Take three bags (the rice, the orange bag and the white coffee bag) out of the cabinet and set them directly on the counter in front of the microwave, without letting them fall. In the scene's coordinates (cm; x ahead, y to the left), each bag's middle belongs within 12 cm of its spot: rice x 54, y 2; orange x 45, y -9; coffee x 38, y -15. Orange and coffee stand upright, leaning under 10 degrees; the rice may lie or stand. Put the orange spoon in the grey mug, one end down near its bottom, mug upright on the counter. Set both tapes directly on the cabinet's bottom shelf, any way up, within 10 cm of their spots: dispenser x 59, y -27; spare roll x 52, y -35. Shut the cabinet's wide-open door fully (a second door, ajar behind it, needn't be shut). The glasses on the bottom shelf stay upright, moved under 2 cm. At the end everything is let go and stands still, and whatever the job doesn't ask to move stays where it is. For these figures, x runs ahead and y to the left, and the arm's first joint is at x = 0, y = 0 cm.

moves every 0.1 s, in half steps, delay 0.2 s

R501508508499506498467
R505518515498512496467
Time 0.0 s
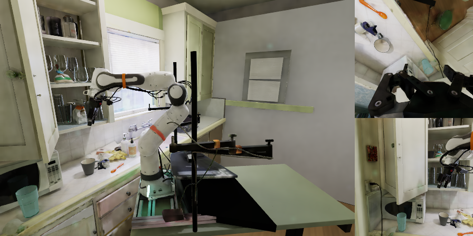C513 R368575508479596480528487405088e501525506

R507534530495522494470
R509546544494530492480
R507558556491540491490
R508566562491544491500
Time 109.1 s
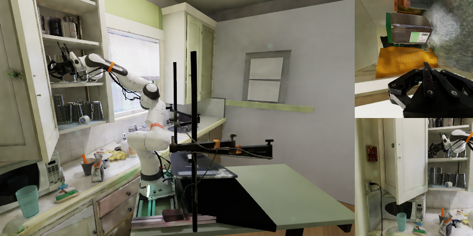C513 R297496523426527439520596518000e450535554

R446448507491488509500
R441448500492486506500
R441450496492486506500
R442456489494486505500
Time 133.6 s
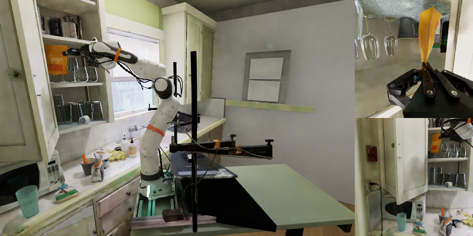C513 R323467542401512499500496400005e483517511

R601542466
R589542469
R575542473
R560540477
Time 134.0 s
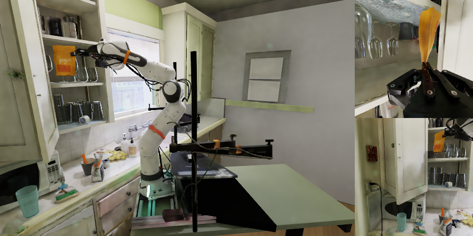C513 R337468539401513500500496400005e495522508

R548538481
R538536483
R530532484
R518530487503506497495
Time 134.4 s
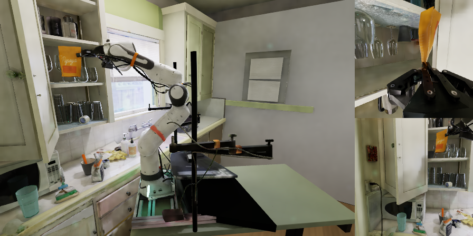C513 R346470537401513499500496400005e503526506

R516528491503506497495
R516528491503506497495
R516528491503504497495
R519528489
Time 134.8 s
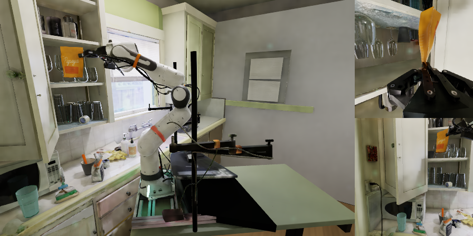C513 R350471535401513499500495400005e506528505

R516526491503504497495
R512526492503506497495
R506524495503506497495
R502524495503506497495
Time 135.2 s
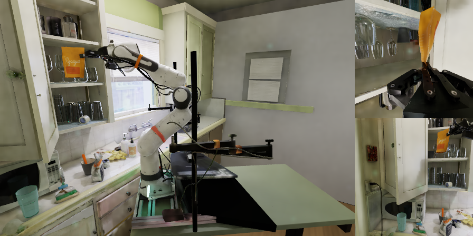C513 R352471535401512499501495400005e507529505

R500524496503506497495
R500524496503506497495
R500520496504504498495
R501512497
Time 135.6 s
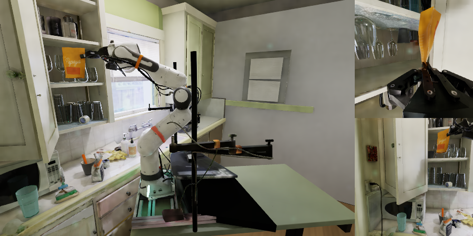C513 R353472534401513500500495400005e508530504

R500504500
hold
R499494503
R499494503
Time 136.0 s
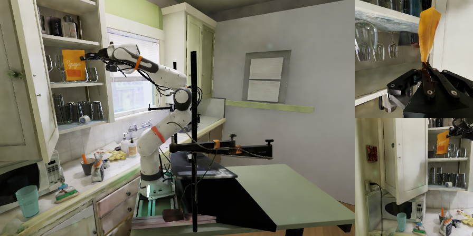C513 R353475534401515501498496400005e509530502

R498496501
hold
hold
hold
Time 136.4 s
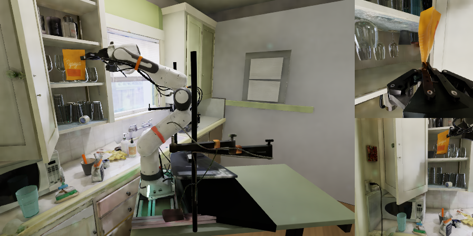C513 R353474534401514502498496400005e509530502

R497518499498498495495
R497536497496496491495
R496564495494492483495
R498586495491490475495
R501578497492490477495
R505582496492490477495
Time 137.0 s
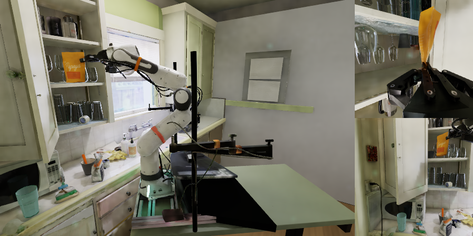C513 R352479534402518500499496400005e509531502

R505588491491492475495
R506594489490492474495
R506598489490496474495
R508600488491502471495
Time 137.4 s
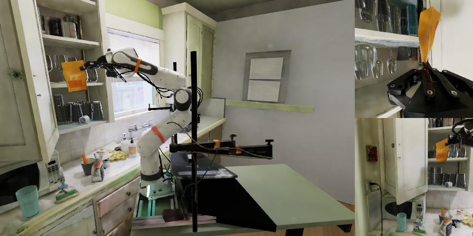C513 R350492533404529496502492400005e510531502

R508604488493506470495
R510580489494506476495
R510578487496508476495
R509584485495510474495
